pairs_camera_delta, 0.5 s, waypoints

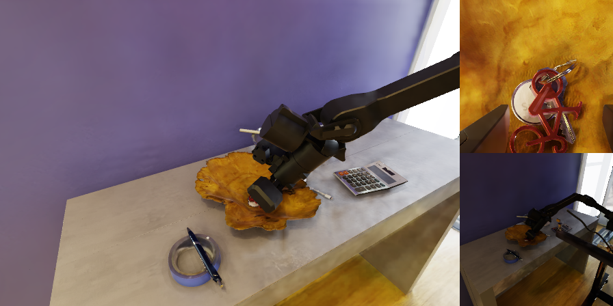R 79 92 545, -45 57 69, 59 -39 70, 49. Camera 405, -5 -86 -51

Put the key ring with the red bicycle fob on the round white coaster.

position x=-4 y=+14 z=+13 rotation rx=-0.2 ry=+0.2 rz=+0.8 grip=+1
